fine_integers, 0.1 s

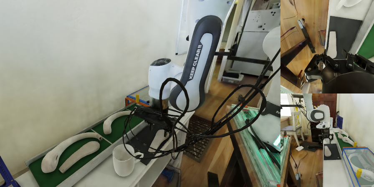R 422 60 80, 0 -16 -99, 98 -19 3, 70. Camera 318 571 514, 33 -85 -42, -93 -36 0
42246,5988,8002,23326,19144,-1546,7016

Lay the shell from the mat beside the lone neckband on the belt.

42142,5964,7690,23328,19159,-1596,7085
